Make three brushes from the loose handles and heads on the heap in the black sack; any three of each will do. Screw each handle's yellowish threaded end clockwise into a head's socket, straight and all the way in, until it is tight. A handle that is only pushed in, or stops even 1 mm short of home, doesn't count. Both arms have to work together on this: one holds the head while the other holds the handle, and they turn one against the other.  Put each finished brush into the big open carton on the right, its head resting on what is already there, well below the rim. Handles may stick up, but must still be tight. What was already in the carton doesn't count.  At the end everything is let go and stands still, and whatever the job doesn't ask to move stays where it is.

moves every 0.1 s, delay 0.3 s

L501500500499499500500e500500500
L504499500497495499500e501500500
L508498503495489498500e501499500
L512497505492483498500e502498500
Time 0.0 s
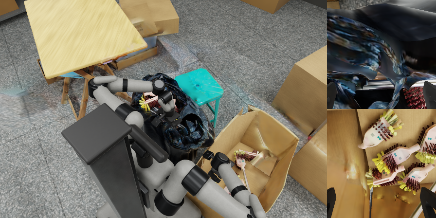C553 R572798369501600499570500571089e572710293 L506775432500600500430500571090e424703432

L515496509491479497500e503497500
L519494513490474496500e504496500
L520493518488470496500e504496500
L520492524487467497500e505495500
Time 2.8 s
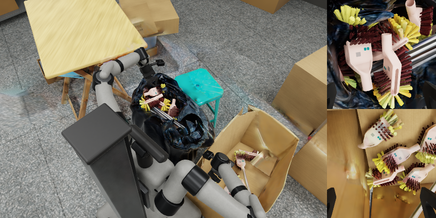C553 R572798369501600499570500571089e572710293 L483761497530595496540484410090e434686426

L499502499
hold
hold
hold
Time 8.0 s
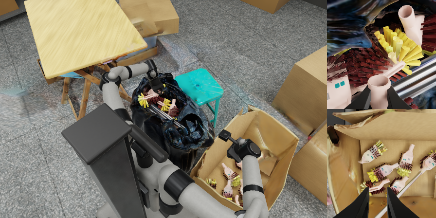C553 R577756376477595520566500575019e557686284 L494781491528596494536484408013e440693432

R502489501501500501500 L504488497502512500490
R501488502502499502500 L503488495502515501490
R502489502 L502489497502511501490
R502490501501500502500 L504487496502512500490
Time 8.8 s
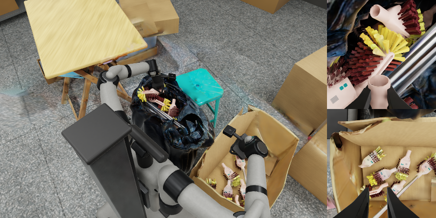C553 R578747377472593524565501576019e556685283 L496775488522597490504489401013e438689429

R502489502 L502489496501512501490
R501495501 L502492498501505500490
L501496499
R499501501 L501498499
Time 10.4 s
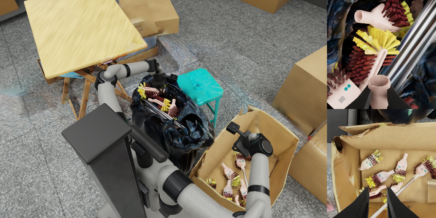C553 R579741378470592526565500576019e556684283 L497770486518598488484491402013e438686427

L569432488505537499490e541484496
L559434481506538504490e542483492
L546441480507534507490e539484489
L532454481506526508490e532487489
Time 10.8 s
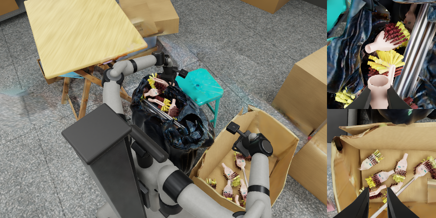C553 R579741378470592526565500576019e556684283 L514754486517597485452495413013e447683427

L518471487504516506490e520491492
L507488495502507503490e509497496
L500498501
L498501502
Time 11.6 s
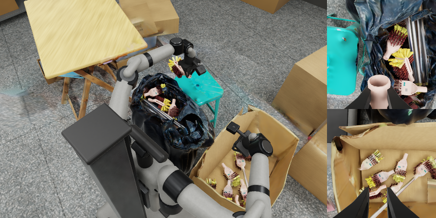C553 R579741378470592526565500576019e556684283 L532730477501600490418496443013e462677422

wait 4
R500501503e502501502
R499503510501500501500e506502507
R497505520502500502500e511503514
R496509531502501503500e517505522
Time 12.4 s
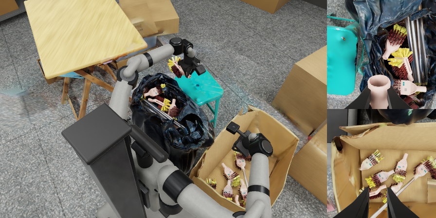C553 R579741378470592526565500576019e556684284 L532730478501599490418495443013e462677423

R493513540502501504500e521508530
R487517548502501505500e524510537
R481520553502501505500e524512543
R474522557501501505500e522514549
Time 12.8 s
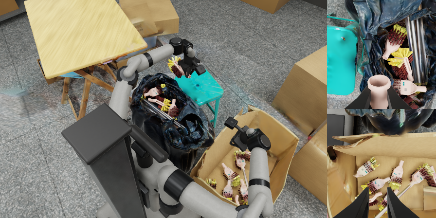C553 R578743387468590529565499576019e561685290 L531730478501599490418495443013e462677423

R467525559500501506500e519517555
R460527559499501506500e515519559
R453529557498500506500e510521561
R446529555498499505500e504521562
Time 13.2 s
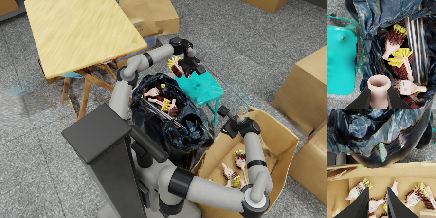C553 R570750409462587532567501574019e569690307 L531730478501599490418495443013e462677423

R441528550497499505500e497521561
R437526544496499504500e492521559
R436523538496499503500e487520555
R436521532496499502500e483518551
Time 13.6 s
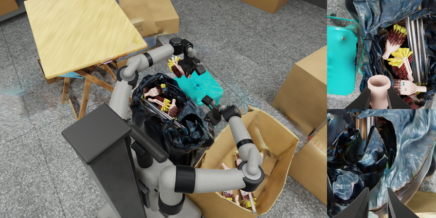C553 R552760431456584531567508573019e572697330 L531730478501599490418495443013e462677423

R438517526496498501500e480516545
R443515519496498501500e479514539
R449512513497498501500e480511532
R460509509497499500500e483509524
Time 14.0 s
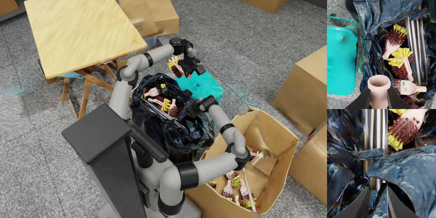C553 R527768446453584527567514573019e567704351 L531730478501599490418495443013e462677423

R471508505e487507518
R483505503e492504510
R495503501e497502504
R503504500
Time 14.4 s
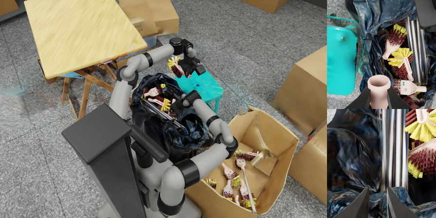C553 R507771451451584522564518574019e559708363 L531730478501599490418495443013e462677423

R504504500
R504503500
R503503499
R503503499
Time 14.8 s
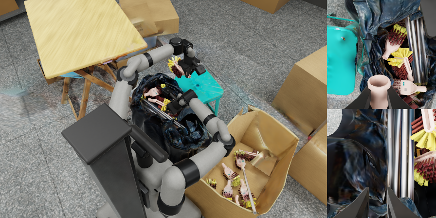C553 R505771451451584522564518575019e558709365 L531730478501599490418495443013e462677423

R503502500
R502502500
hold
hold
hold
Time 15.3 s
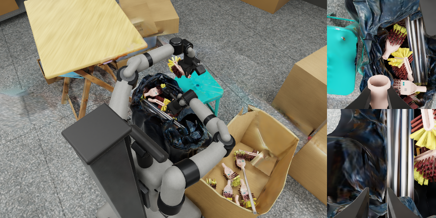C553 R505772451451585522565518574019e558709365 L531730478501599490418495443013e462677423

hold
R492511506
R484521513
R478525514
R475522516501499501500
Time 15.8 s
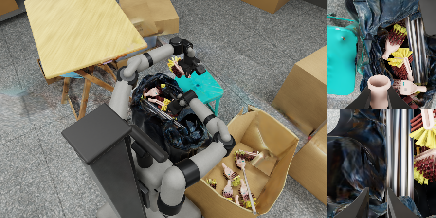C553 R505773452452585522565518574019e557710365 L531730478501599490418495443013e462677423

R477521517501500501500
R478521514
R483512509
R488510507501500501500
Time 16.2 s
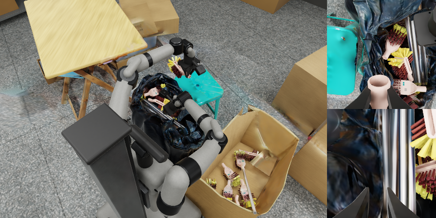C553 R500783457452585522566519572019e552715371 L531730478501599490418495443013e462677423

R493512506
R495514504
R495510503
R495507504
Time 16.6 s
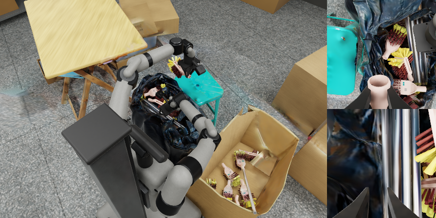C553 R495789460452585522567519572019e547719375 L531730478501599490418495443013e462677423

R495506503
R495505503
R495504502
R496504502
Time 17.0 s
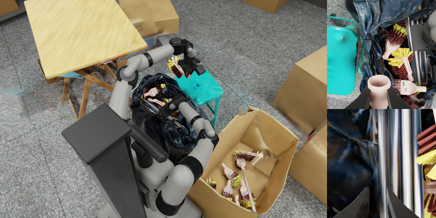C553 R494794461452585522567519572019e546722376 L531730478501599490418495443013e462677423

R497504503
R497503503
R496501502
R496499501
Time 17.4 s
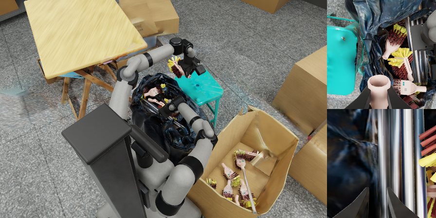C553 R494796461452585522567519572019e545723376 L531730478501599490418495443013e462677423

R497499502
R498499502
R498499502
R498499500
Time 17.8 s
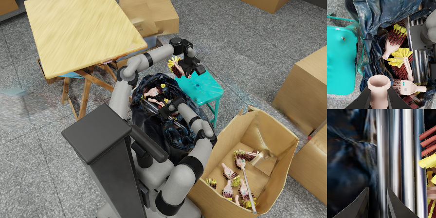C553 R493797461452585522567519572019e544724377 L531730478501599490418495443013e462677423

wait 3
R499504500
R499509500
R499511500
R501509500
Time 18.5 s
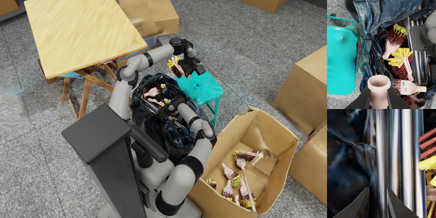C553 R493797462452585522567519572019e544724377 L531730478501599490418495443013e462677423

R500507498
R500506497
R499505497
R499505498
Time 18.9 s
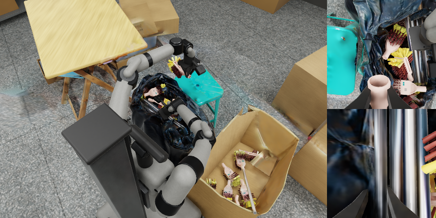C553 R492800462451584522566519572019e543726377 L531730478501599490418495443013e462677423

R500505499
R501506499
R501503500
R502503501
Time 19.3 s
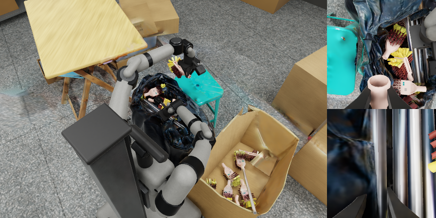C553 R492802461452585522566519572019e543727377 L531730478501599490418495443013e462677423

R503504502
R502504502500500499481
R502503501501500499480
R500500500500500500487
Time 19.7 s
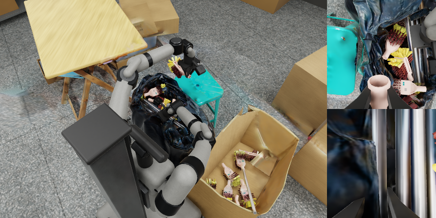C553 R491803460451584522566520572019e543727377 L531730478501599490418495443013e462677423

R500500500500500500487
R500500500500500500487
hold
hold
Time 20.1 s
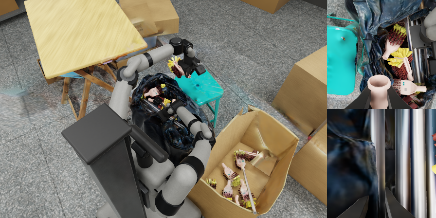C553 R491803461451584522566519573014e544727376 L531730478501599490418495443013e462677423

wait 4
R509491494501500499490
R518483489502500498490
R525477484505500495490
R530477484508502491490
R528472487512502488490
R524468489514502486490
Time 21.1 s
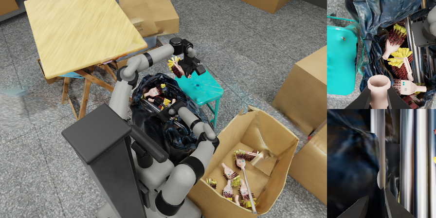C553 R494798457453585525565515575014e549724373 L531730478501599490418495443013e462677423

R520465490514501486490
R519466490514501486490
R523467491515502485490
R523468491515502485490
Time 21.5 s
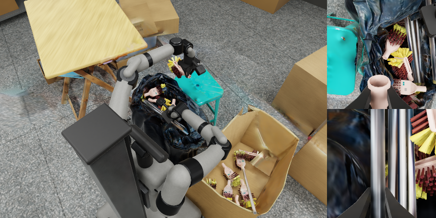C553 R501787453465585539566493575014e558719365 L531730478501599490418495443013e462677423

R525471491514502485490
R526473490513502485490
R528475492513502484490
R529477492513503484490
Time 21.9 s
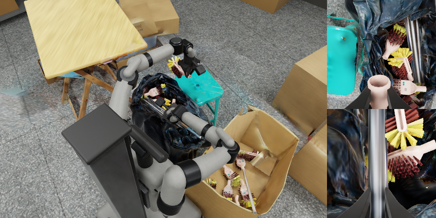C553 R506774449481580557563466569014e563711359 L531730478501599490418495443013e462677423

R530480492513503484490e510499483
R531480492513503483490e511505483
R531483492513504485490
R531483492513504485490
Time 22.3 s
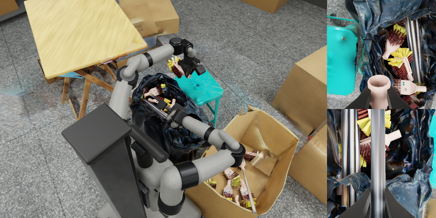C553 R515765446498570571555442560014e566706352 L531730478501599490418495443013e462677423

R531485491513503485490
R531485490513503486490
R532485490512504485490
R532486490512504485490
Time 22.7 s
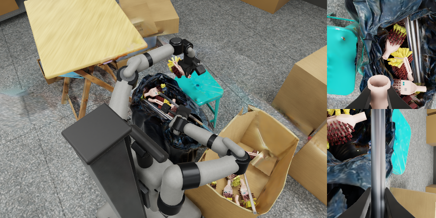C553 R526757443514554583541421544014e570710346 L531730478501599490418495443013e462677423

R531484491513504485490
R532484490513504485490
R531484489512504485490
R531484489512504485490
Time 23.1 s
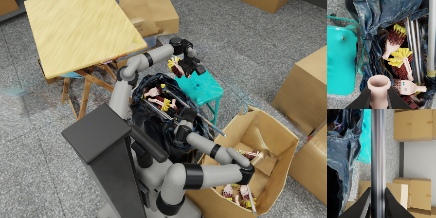C553 R539750440527530591522406525014e573716337 L531730478501599490418495443013e462677423

R531483489513504485490
R531484489513503486490
R530486489512503486490
R530486490512504485490
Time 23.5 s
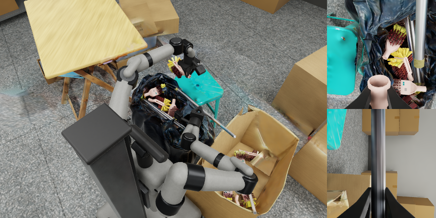C553 R548743437534510593504400509014e575719330 L531730478501599490418495443013e462677423

R531486491513504485490
R530484491513504485490
R524485493512503485490
R518486496512502485490
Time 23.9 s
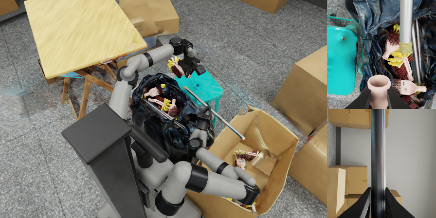C553 R558737434536486592484402491014e576724323 L531730478501599490418495443013e462677423

R509485500512501484490
R504487502511501484490
R498486505511501484490
R495483507513500484490
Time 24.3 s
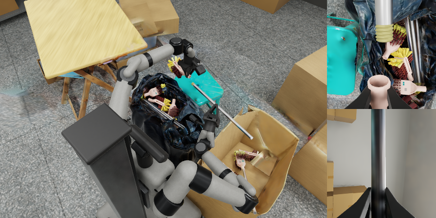C553 R566730432533462586464410475014e576732318 L531730478501599490418495443013e462677423

R495490507508500491490e494527506
R497499505
R497502505
R498499503e496514499
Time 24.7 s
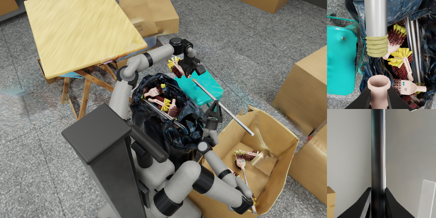C553 R565724434523443579445426462014e575741320 L531730478501599490418495443013e462677423

R499500504e494518498
R500501503
R497499503
R499496502e497509499
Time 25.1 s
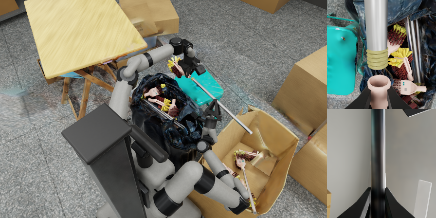C553 R564725436523442578444426462014e573746321 L531730478501599490418495443013e462677423

R501497501e497508498
R502499499
hold
R500497499
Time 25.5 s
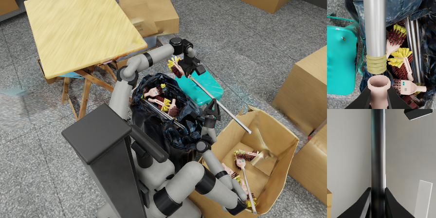C553 R563725437523443579444426462014e572750321 L531730478501599490418495443013e462677423

R500497499
R501498500
hold
hold
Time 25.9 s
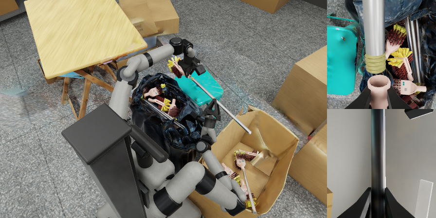C553 R563725436523442578445426462014e571751321 L531730478501599490418495443013e462677423

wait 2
L502499498
L504498497
L506498496
L505498496
L503498496
L503498496
